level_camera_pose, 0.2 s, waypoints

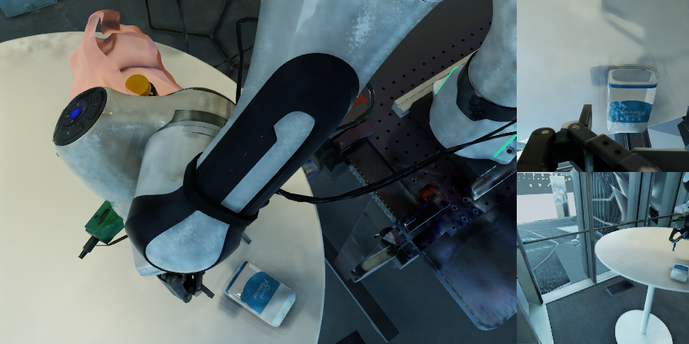R -44 723 148, 36 90 -23, 55 -1 83, 88. Camera 806, 0 93 38, 100 0 0
R489681287536590477555499583088

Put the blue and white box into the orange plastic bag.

R490683286536590477555499583088
